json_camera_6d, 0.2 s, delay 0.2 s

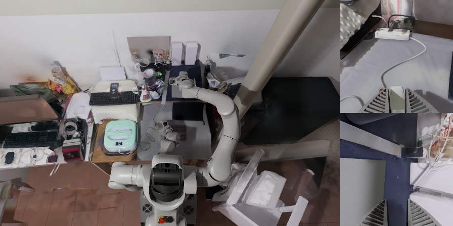R 86 -286 1470, -3 -36 93, -6 -93 -36, 28. L -74 91 1668, -30 -30 91, 92 -33 19, 23. Camera 1597, 0 -49 -87
{"right": {"position": [0.086, -0.286, 1.470], "rotation": [-0.998, 0.067, -0.008, -0.059, -0.931, -0.359], "gripper": 0.028}, "left": {"position": [-0.074, 0.091, 1.668], "rotation": [-0.241, -0.895, -0.377, 0.925, -0.330, 0.191], "gripper": 0.023}}

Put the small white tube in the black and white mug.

{"right": {"position": [0.086, -0.286, 1.470], "rotation": [-0.998, 0.067, -0.009, -0.059, -0.932, -0.358], "gripper": 0.030}, "left": {"position": [-0.077, 0.088, 1.663], "rotation": [-0.212, -0.906, -0.366, 0.940, -0.291, 0.176], "gripper": 0.022}}
